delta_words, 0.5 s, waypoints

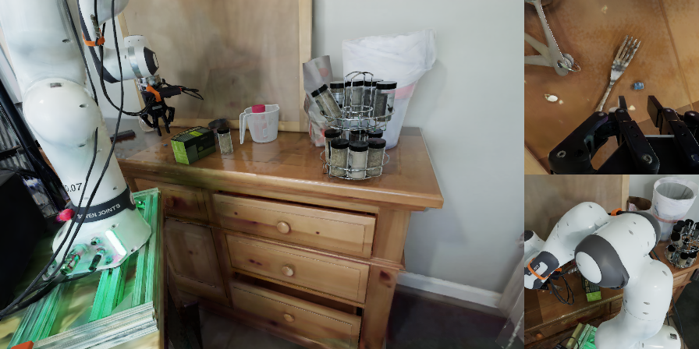R -434 289 1007, 0 100 3, -74 2 -67, 31. Camera 347, -4 46 89, 100 9 0

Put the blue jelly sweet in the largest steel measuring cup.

R left 3 down 50 near 13 tipnear 2 close 1
